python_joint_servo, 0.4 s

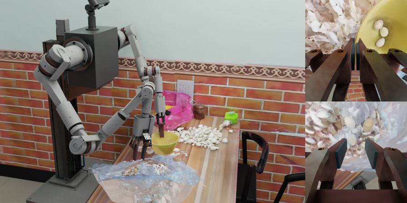R joints 137 -71 -101 -94 27 145 54, 408 -380 135, -13 -8 -99, -64 -75 15, 33. L joints -118 -112 156 -92 -14 101 -105, 428 -131 135, 18 -32 -93, 47 -80 36, 2. Camera 942 -1678 904, -32 88 -34, 94 34 0
right.servo_j([2.397, -1.231, -1.755, -1.642, 0.468, 2.524, 0.940])
right.gripper.move(0.033)
left.servo_j([-2.066, -1.957, 2.717, -1.610, -0.244, 1.771, -1.839])
left.gripper.move(0.002)

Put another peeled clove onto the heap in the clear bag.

right.servo_j([2.583, -1.412, -1.904, -1.517, 0.422, 2.582, 0.948])
left.servo_j([-2.071, -1.958, 2.712, -1.613, -0.246, 1.772, -1.838])
left.gripper.move(0.000)
